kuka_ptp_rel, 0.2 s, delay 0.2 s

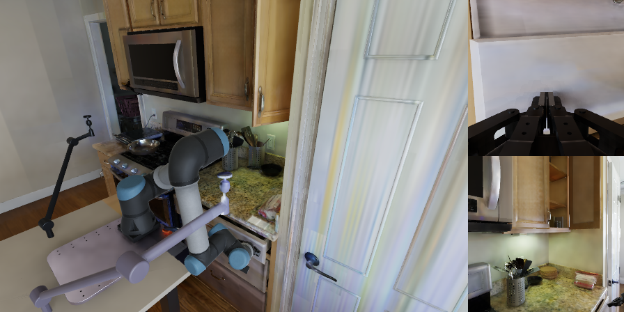R joints -268 -38 119 -142 -39 72, 343 -393 -83, 77 33 -55, -24 94 24, 1. Camera -402 -888 790, 71 57 -40, 63 -78 0

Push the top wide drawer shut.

PTP_REL {A1 0.97, A2 0.33, A3 -0.48, A4 -0.98, A5 0.41, A6 1.43}
GRIP(0.0)
